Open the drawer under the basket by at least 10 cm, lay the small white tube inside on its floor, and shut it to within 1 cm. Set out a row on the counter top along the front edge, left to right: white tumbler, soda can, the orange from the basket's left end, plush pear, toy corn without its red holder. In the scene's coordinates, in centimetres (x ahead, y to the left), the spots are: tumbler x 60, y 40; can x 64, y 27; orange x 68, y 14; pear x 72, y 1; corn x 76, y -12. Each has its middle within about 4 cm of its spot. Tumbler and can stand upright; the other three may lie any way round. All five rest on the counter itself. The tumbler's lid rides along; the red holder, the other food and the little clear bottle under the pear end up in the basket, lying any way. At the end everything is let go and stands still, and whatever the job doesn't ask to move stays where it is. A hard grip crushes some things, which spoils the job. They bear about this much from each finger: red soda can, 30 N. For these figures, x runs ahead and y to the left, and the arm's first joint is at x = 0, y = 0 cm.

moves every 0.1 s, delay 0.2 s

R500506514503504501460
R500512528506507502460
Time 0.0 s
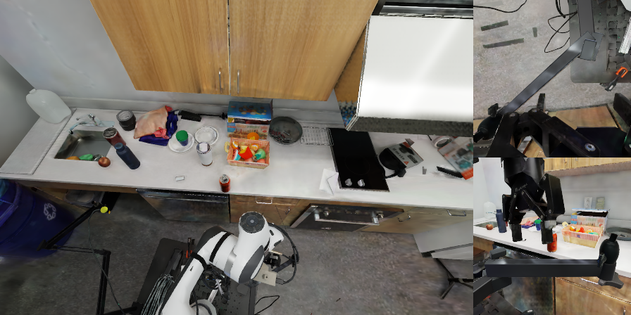C558 R526725265515596478406521526088e444650185

R501517542509510503460
R502515537507509503460
R502515540507510503469
R503514544509511504479
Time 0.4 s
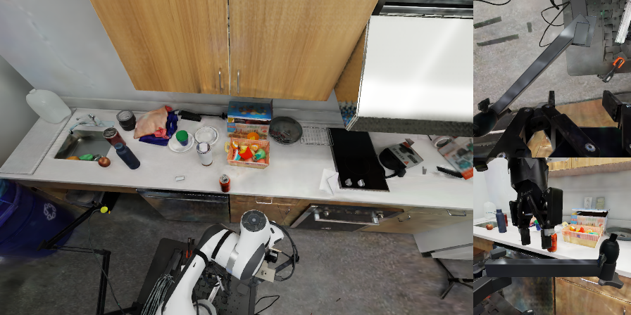C558 R525728271513598482407518532060e446648187

R503515549510513504489
R503512539508510503500
R503513540508511503500
R503515543509511504500
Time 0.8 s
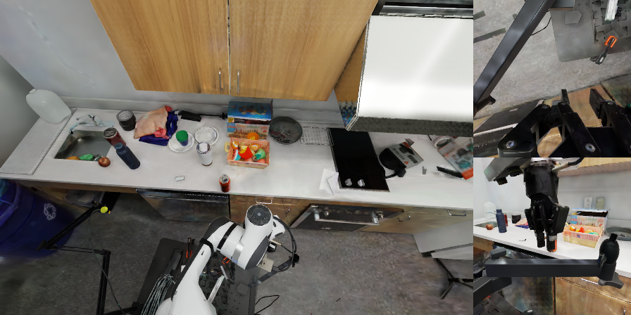C558 R525733282508599489410512541034e450646194

R503516548511513504500
R503513539508510503500
R504516539508511504500
R505518541509512504500
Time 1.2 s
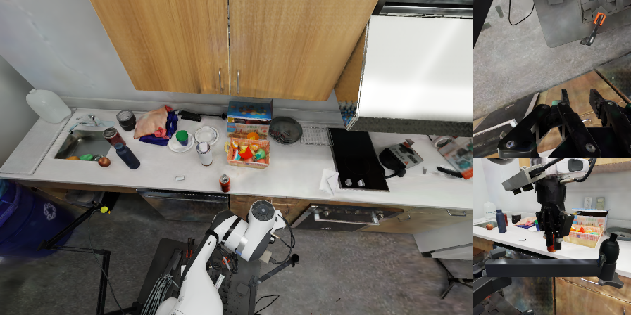C558 R526737293504600497414505551034e454644200

R506521546511513505500
R505517536508511503500
R506520536508511504500
R507523537509512504500
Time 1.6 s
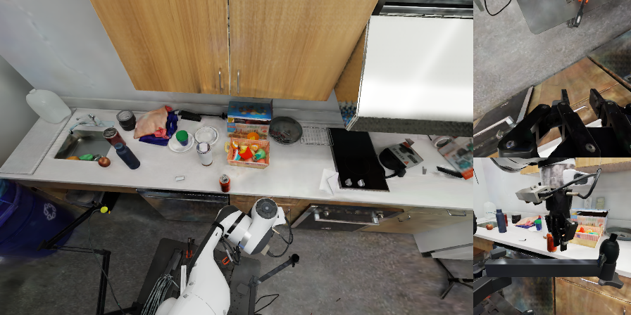C558 R526743303501600505419498559034e458643207

R508526542511514504500
R507521532508511503500
R507525532509513504500
R508527533511515505500
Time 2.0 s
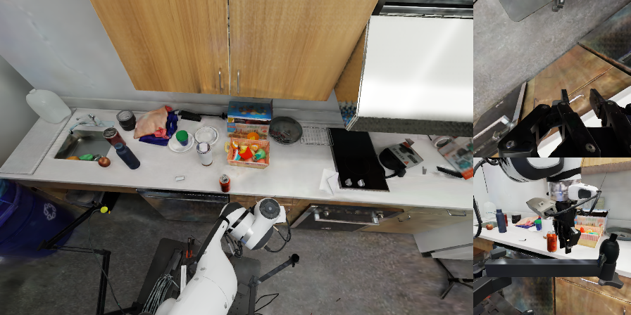C558 R528749313499599514426489566034e463642214

R508523530511514504500
R509529528512515505500
R509533529514517505500
R510538529516519506500
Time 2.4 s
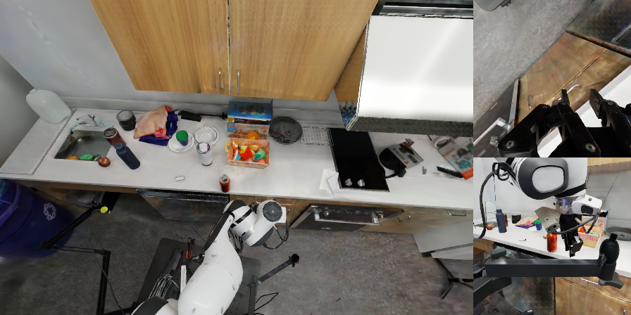C558 R530756322497597524436479574034e467643221

R512542527516519505500
R511532517511513503500
R512533515510513502500
R514533517512515503500
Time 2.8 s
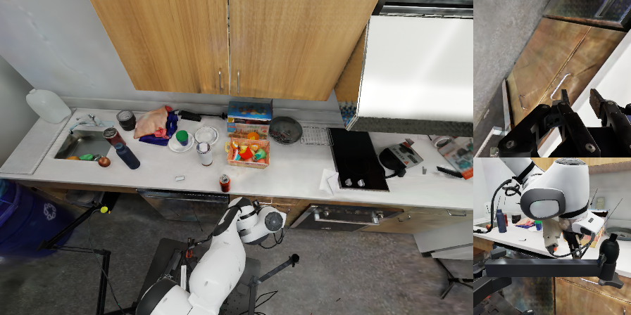C558 R532766331496591540453463580034e471644230

R512524516510511502500
R514530518510512502500
R516535520512514502500
R515529517510512501500
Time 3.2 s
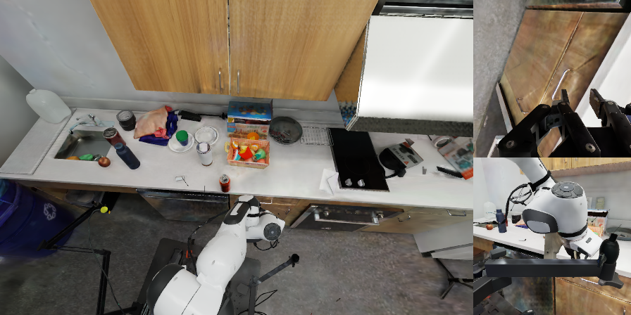C558 R533775334498586551466452581034e474647239

R518535516510513501500
R521538518511515502500
R519531515510512501500
R518533516510511502500
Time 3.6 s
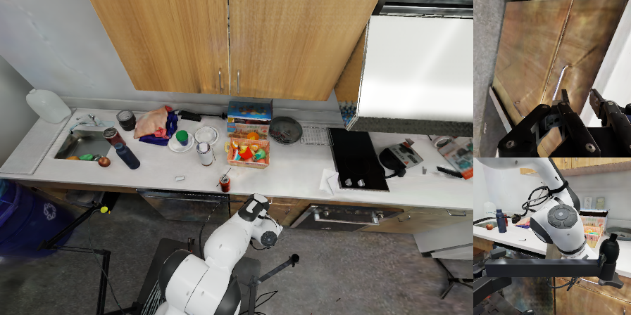C558 R536784338502580560479441578034e478651248

R517531517511511503500
R516529517511511503500
R514521513508508501500
R514518511507507501500
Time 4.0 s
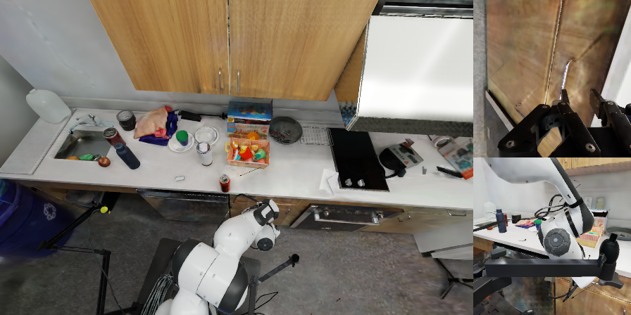C558 R539794342508574567491433574034e483657256

R512514510507506501500
R511512510507506501500
R511512507506505500500
R510511506505505500500
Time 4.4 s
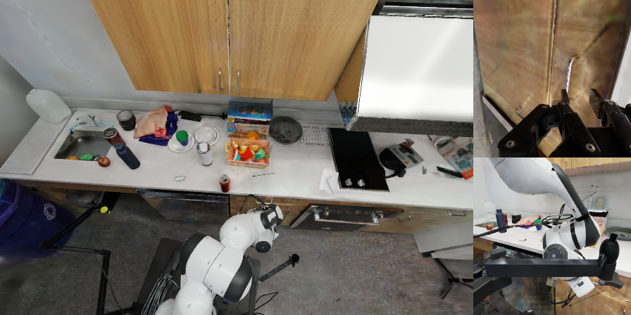C558 R541800345512569571499429570034e487661261

R509510506505504500500
R509509506505504500500
R509508505504504500500
R508507504504503499500
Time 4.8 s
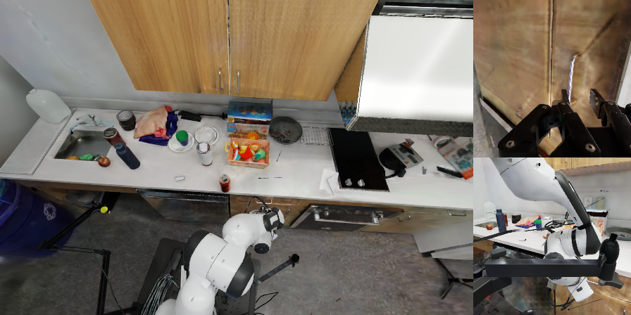C558 R542803346514567573503426567034e488664263

R507504503503502499500
R506502503
R506500502
R506499502
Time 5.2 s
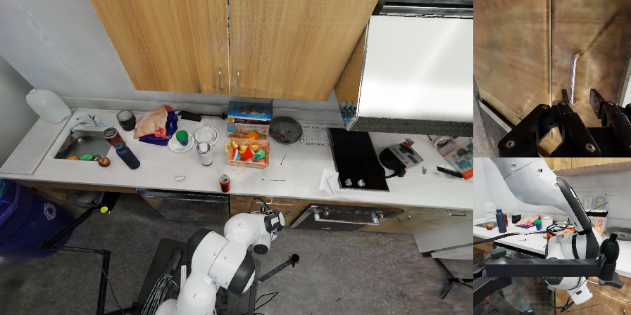C558 R543805347515565574505424565034e489665265

R505499501
R505499501
R504500500
R503500500
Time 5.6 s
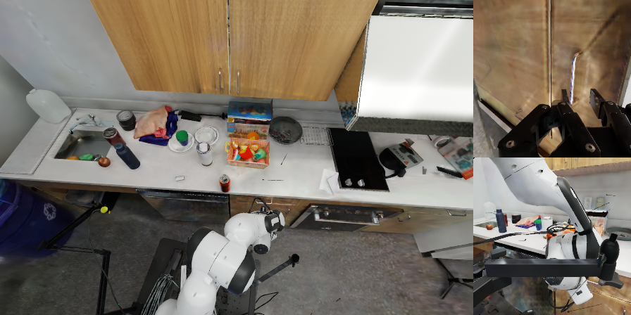C558 R543805347516564575505424565034e489666265

hold
hold
hold
hold
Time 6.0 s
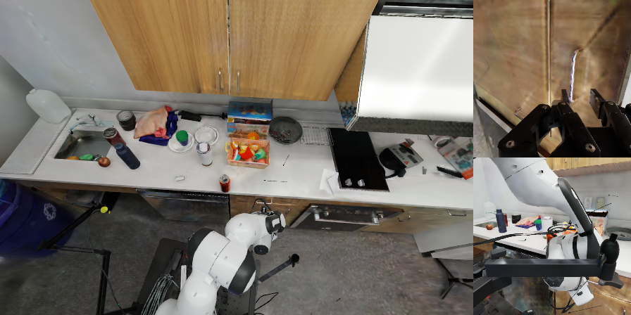C558 R544805347517564575505423564034e490666265

hold
R501507508
R502513516
R503520523
R503525527
R502527528
R502527528
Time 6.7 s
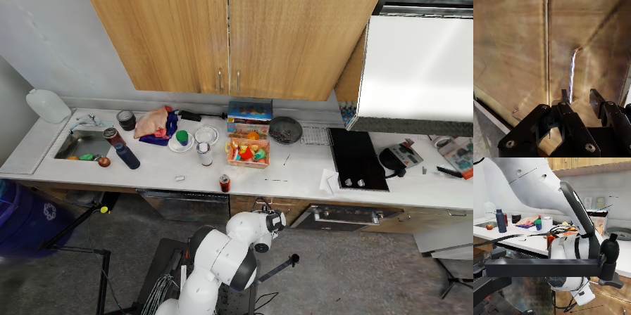C558 R546807350517563576505423563034e491669267

R502523524
R502519520
R501512513
R500507508
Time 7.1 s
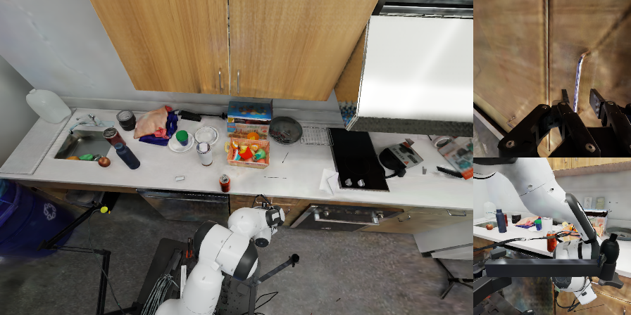C558 R547814357517563576504422563034e492675273

R499503504
R498501502
R497501501498501501466
R497501500498501501466
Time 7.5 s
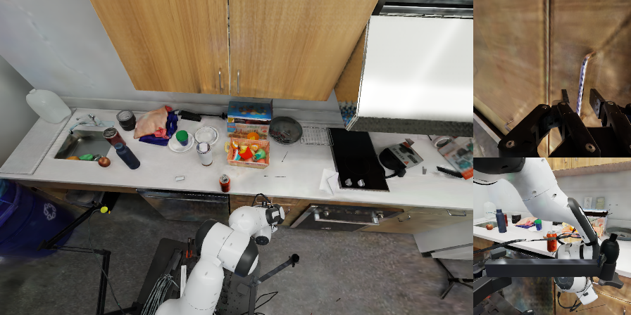C558 R548816360517562576503422563034e493678275

R497501500498501501469
R497501500498501501479
R498501500499501501488
R498501499499501501493
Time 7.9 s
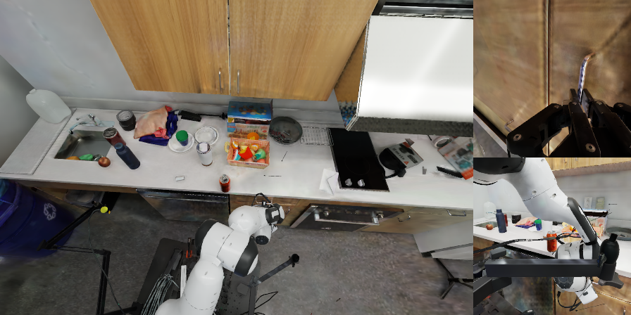C558 R548816360517563576504423563010e493679275

R498501499499500501493
R498502499499500501493
R498502499
R498502499
R498502499
R498501499
R497502484496500501493
R496502469494500501493
R495502459492500501493
R494502444489500501493
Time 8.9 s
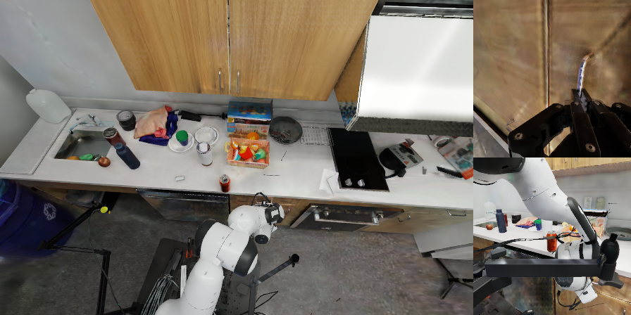C558 R548816360517563576505423564008e492678275

R494502433487500501493
R493502431487499501493
R493502427487499502493
R493502428488499502492
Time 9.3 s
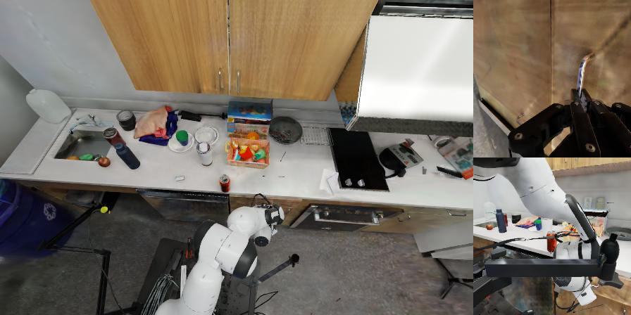C558 R547816353517568571505427568008e492675273

R493502431489499502492
R494502437490500501492
R494502443491500501492
R494502450491499501492
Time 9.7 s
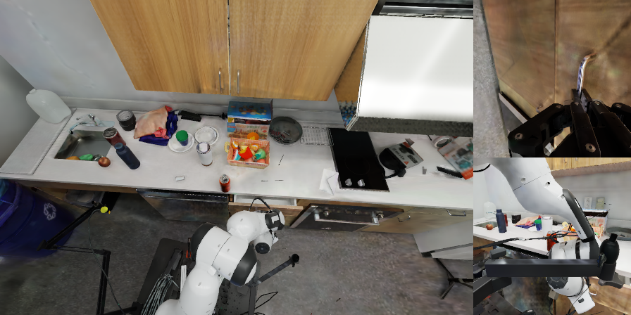C558 R546816339517574565506433574008e491671269

R495502456492499501492
R495502463494499501492
R495502466495499501492
R495502468495499501492
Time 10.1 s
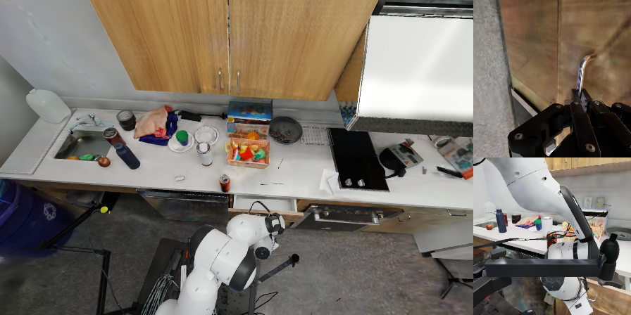C558 R546816331517577561506437578008e490668267

R495502468495499501492
R495502468495499501492
R495502468494499501492
R496501471495499501492
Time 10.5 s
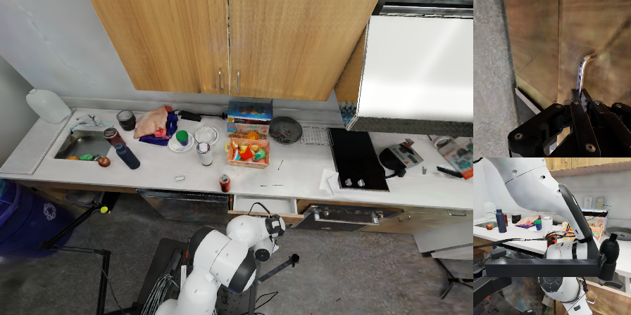C558 R545817328517578560506439579008e490667266

R496501473495499501492
R496501476496499501522
R496501478497499501522
R496501479497499501522
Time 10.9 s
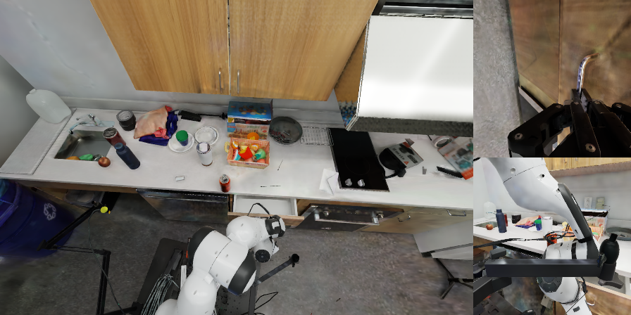C558 R545817325517580558506440580008e490666265

R497499483498499501512
R497497488
R498497490
R498497491
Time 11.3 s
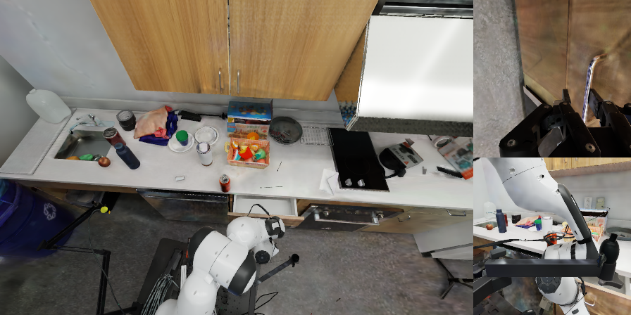C558 R545818322516581556506442581031e490666265

R498498493
R498498495
R498498497
R498498498
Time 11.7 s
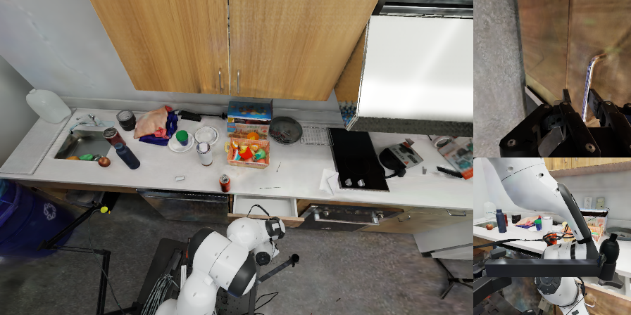C558 R545817320516582556506443582030e490665264

R499499499
hold
hold
hold
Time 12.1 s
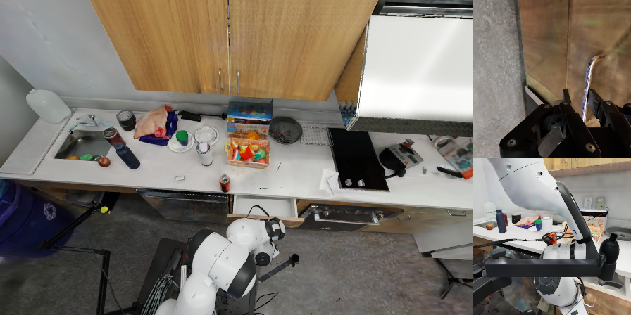C558 R544817320516582556506443582030e490665263

hold
R494489495500499501530
R489477488500499501530
R470467490497498504527
R456457497494497507518
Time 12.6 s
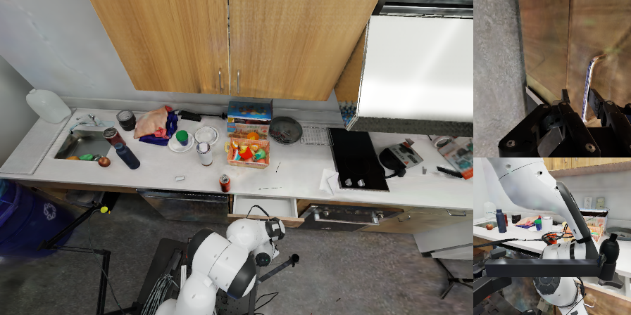C558 R543817318515582555506444582037e489664262

R448456506493497508509
R447457511493497507500
R450462511493498506500
R465473507495499504500
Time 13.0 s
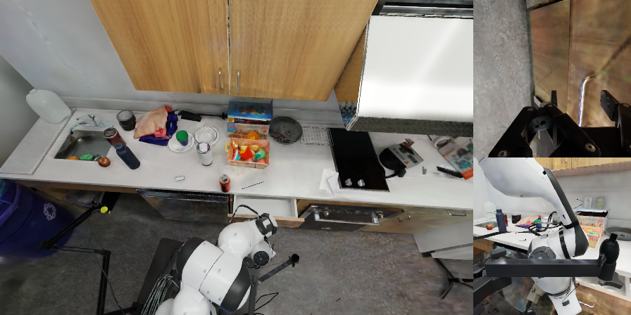C558 R532808316506586550508450586060e484657255

R466476506495499505500
R464476506494499505500
R459474507493498506500
R466477508495499504500
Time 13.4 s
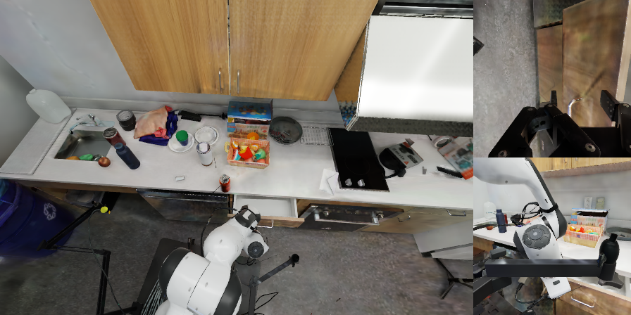C558 R520801317499590544508456590060e477651248

R463475509496499504500
R462474508496499505500
R457472509495499507500
R463476509497499506500
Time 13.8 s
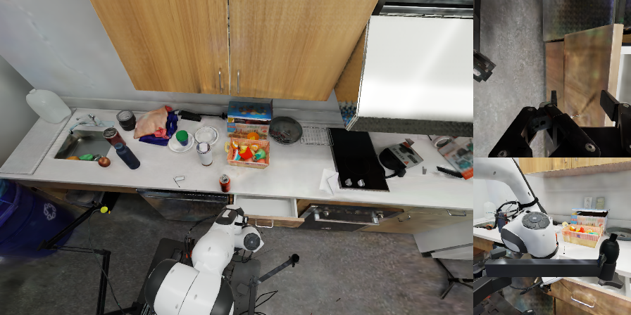C558 R511796317493593537508464593060e472648242

R461475511496499507500
R459475513495499508500
R454473516494498509500
R463477516496499507500
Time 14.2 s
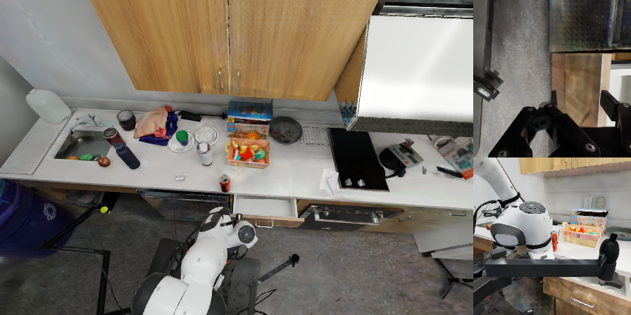C558 R501791318488594531507470595060e468645235

R463477520497498506500
R462478524496498505500
R457477528495497505500
R465480528497498504500
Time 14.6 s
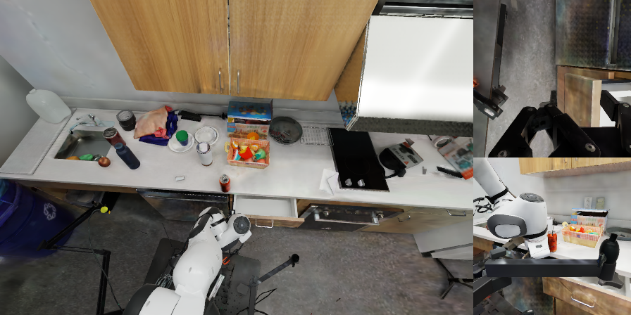C558 R490786320482595525507476597060e465644231

R466480534498498502500
R466482537498498500500
R462481542497497499500
R468485537498497500500
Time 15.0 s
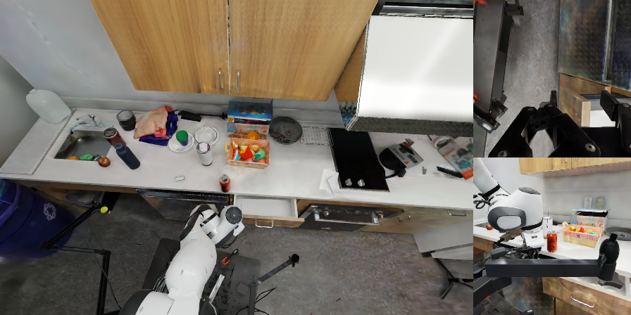C558 R481782325481596520505480598060e463643229

R468487541498497500500
R470491544497497499500
R467492550496497499500
R471495545497498500500
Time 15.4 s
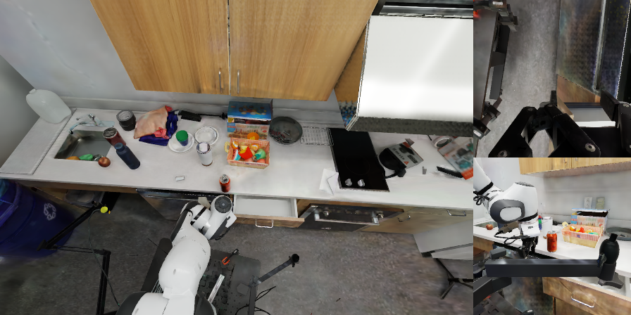C558 R473777332483597518501482598060e462644230

R469495547497498500500
R469495548496498500500
R466494552496497499500
R470495545497498500500
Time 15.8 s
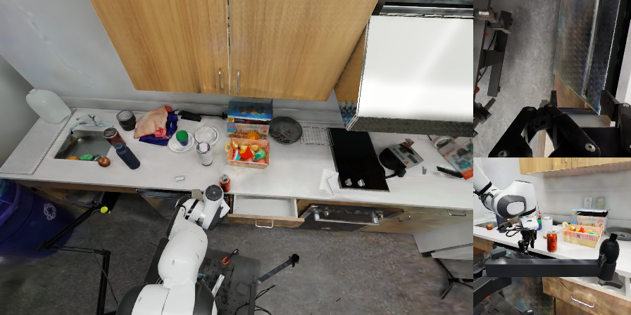C558 R466776341487598515497484599060e462645236

R468496546497497500500
R467496547496497500500
R464495551496497499500
R469496545496498500500
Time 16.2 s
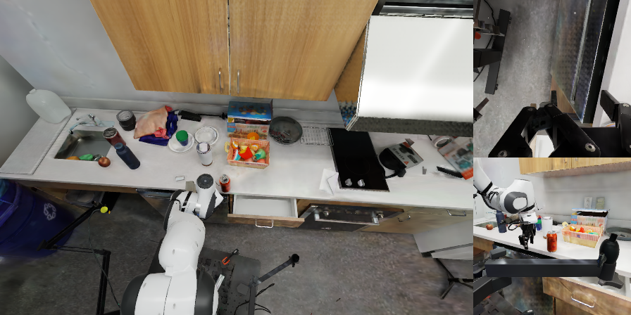C558 R459774350489599513494487599060e463647242

R467497546496498499500
R467497547496497499500
R463496551496497498500
R468497544496498500500
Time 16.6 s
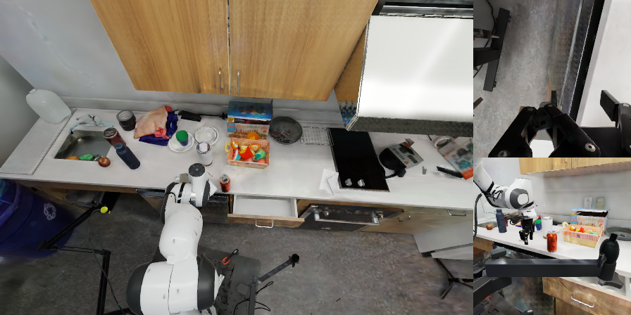C558 R453772359492599510491490599060e462650249

R467498545496498499500
R466498547496497499500
R463497551496497498500
R467499543496498499500
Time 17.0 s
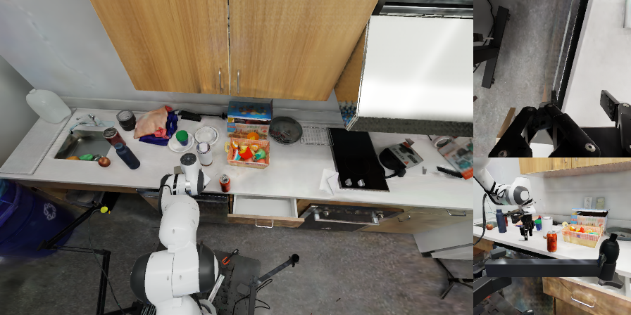C558 R446770368496600507487492599060e461654257

R463502541496498499500
R460506540496498499500
R455507541496497498500
R461507534496498499500
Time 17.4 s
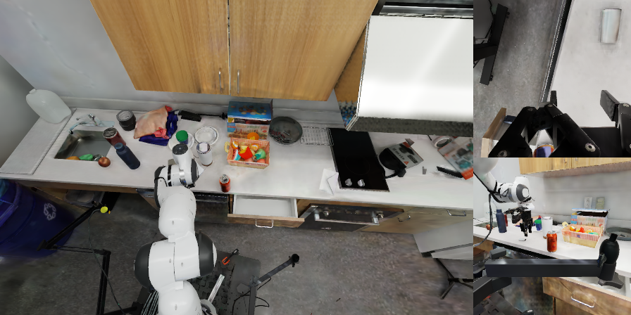C558 R439768378499600504484495599060e459659265

R458513528497499500500
R458517522
R457519518
R459518515498499500500
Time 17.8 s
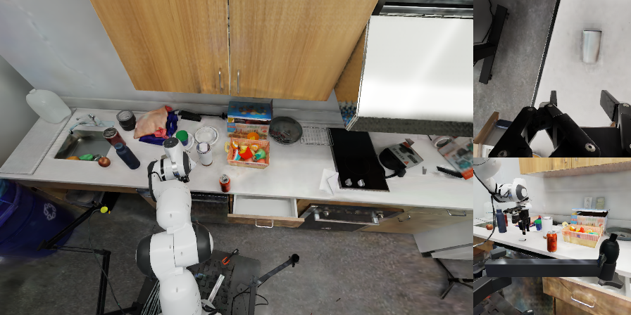C558 R429769384501600502482498598060e456665272

R469514513
R476515511
R482516510
R485517509
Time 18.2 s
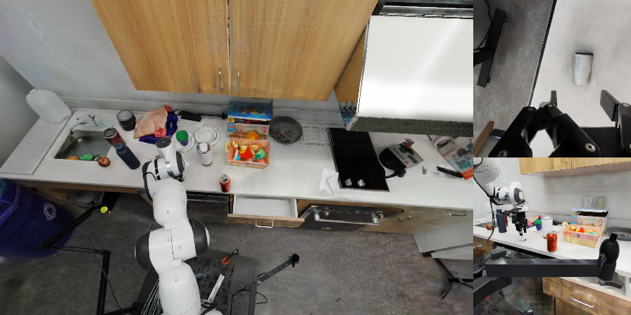C558 R420773386502600502481498598060e453669276

R485517508
R484516509
R483515509
R483515510
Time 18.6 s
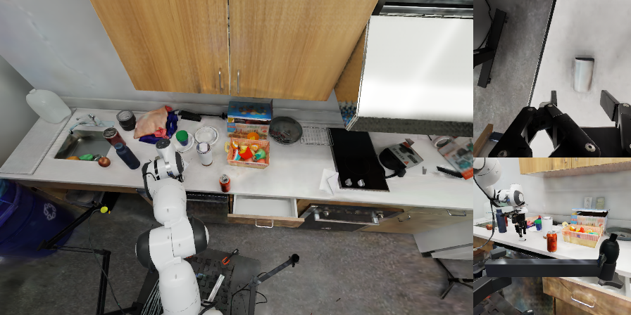C558 R419777386502600501481500598060e452671277

R483515510
R484513510
R485511511
R486508511
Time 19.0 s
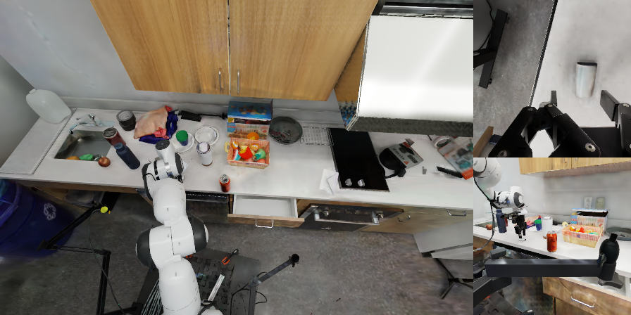C558 R418779386502600500481501598060e451673278

R486507512
R486506511
R486506511
R487506510
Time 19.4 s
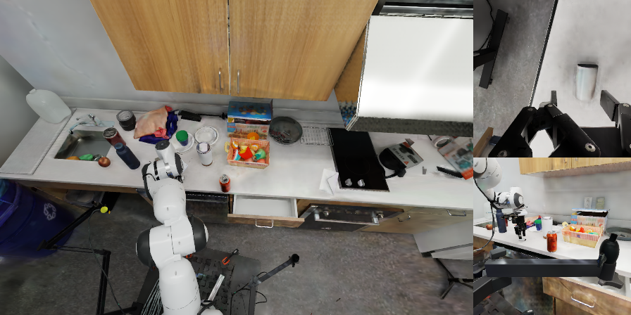C558 R418780386502600500481501598060e451674279

R491505507
R495503504
R498500502
hold
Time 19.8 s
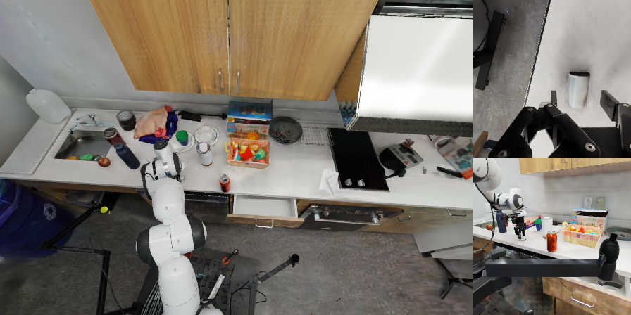C558 R415782389502600501481500598060e449676280

R500498498
R500498497
R501499496
R501499496
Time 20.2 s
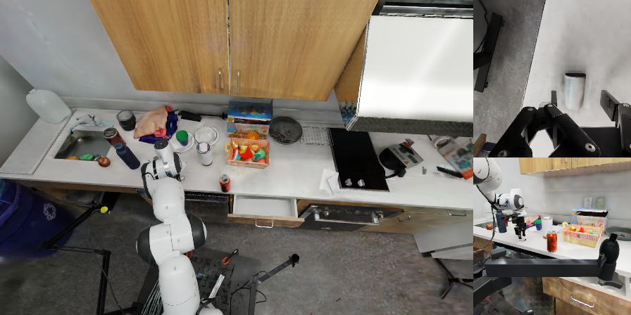C558 R414782390501600501482499598060e449677281

R501499497
R501499497
R501499497
R501499497
R501499497
R501499497
R501499497
R501499497
R501499497
R501499497
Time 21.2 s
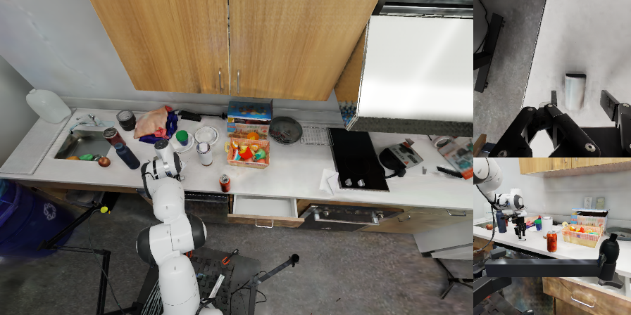C558 R414782389501600501482499598060e449677281

R501499498
hold
hold
hold
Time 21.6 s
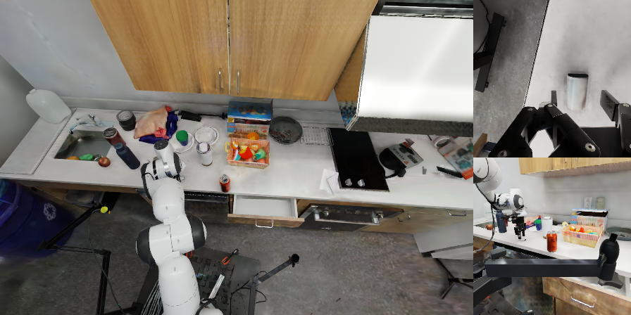C558 R414782389501600501481499598060e449676281

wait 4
R499504501
R499507501
R499510502
R499512503
R499513505
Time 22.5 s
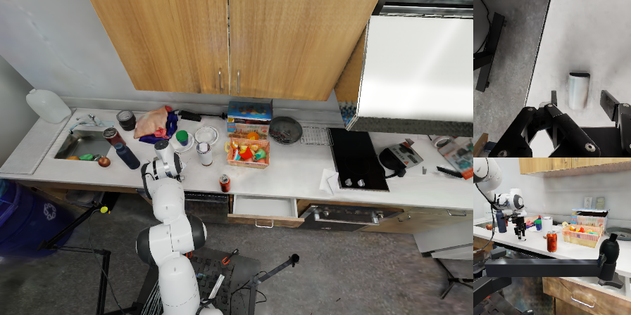C558 R415782388501600500481500598060e449676281

R499515506
R499514508
R499512508
R499509508
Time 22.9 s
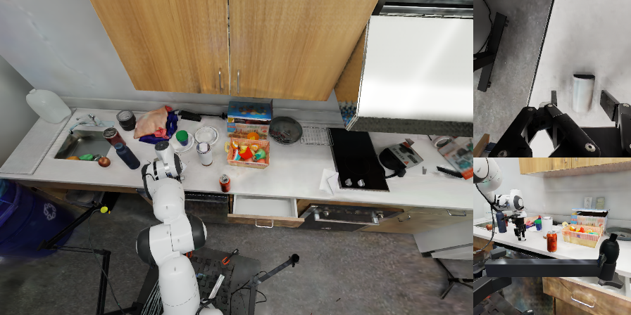C558 R415784387501600499481501598060e449676281

R498507508
R498506508
R498506508501500500460
R499506507501500500460
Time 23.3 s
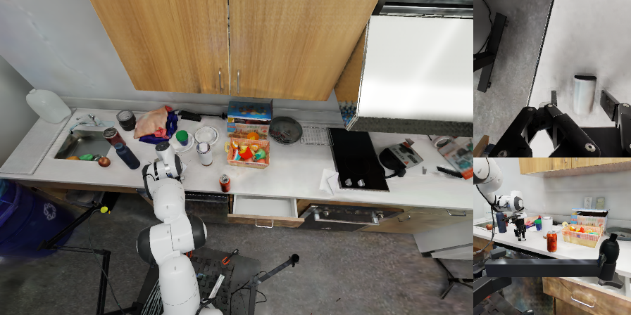C558 R415785387501600499481501598060e449677281

R499505507501500500460
R499502507501500500460
R500500505500500500462
R500500503500500500472
